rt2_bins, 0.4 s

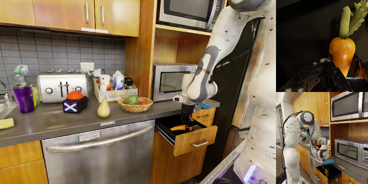R 359 -92 69, -2 -5 -100, -85 53 -1, 35. Camera -36 607 500, 76 -59 -28, -60 -80 4

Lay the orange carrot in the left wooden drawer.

0 128 128 124 128 128 128 254
